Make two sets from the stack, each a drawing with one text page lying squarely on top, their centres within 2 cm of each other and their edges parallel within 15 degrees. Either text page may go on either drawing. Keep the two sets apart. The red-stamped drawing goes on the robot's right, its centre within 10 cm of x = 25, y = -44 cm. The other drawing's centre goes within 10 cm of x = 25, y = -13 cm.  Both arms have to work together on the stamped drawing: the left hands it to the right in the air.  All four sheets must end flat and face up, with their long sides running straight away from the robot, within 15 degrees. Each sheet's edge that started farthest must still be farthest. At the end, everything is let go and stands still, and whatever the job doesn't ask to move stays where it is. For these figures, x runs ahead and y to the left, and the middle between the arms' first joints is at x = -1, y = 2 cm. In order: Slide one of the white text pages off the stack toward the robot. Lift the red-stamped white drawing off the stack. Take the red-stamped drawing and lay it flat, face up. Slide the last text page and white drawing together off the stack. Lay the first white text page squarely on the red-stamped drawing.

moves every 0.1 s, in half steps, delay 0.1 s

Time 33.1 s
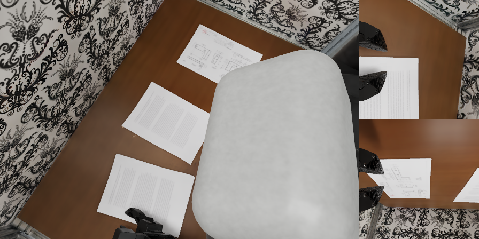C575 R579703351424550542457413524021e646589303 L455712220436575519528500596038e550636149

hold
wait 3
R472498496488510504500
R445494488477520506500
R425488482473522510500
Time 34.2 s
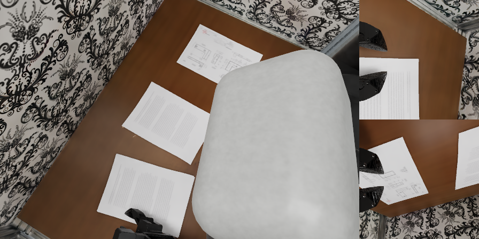C575 R562702348430556545471421554023e647591298 L455713220436575518528500596038e550636149

R423490482473522510500
R424494484473522510500
R424496484474524512500
R424498484474524512500
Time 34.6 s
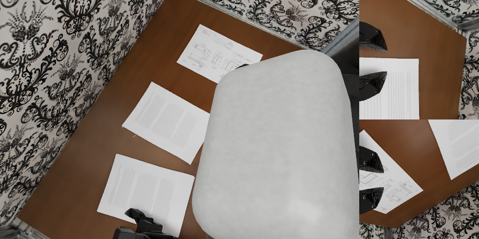C575 R548701345435561545486432572027e646598293 L455713220436575518527500596038e550636149

R421500480471524511500
R421502483472524513500
R419504484474522512500
R421510483474522512506
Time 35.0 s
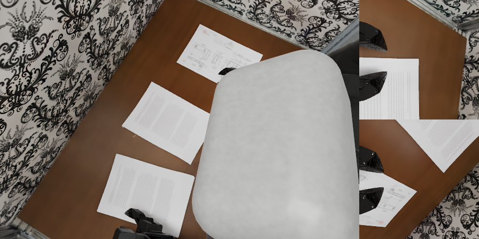C575 R535703342439566543503448585027e641611288 L455713220436575518527500596038e550636149

R417508484474524512506
R418514483473524510506
R414512483472522513500
R446506490484512509500e464548509
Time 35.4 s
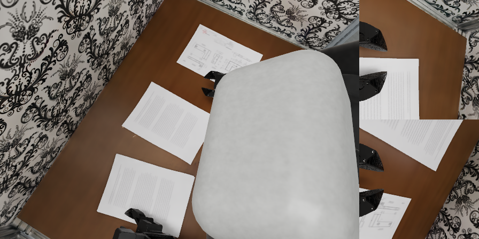C575 R521706339442571540522466592033e632628284 L455713220436575518527500596038e550636149

R450508492486514508500e462544513
R445522488479518505500
R450512489485512506500
R455510493487512507500
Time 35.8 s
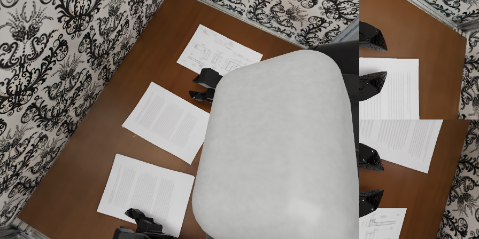C575 R510709337443573537533479592034e622639283 L455713220436575518527500596038e550636149

R460518489484514505500e459534508
R456514490482514506500e457534516
R470508500492508503500
R477506502494508502500
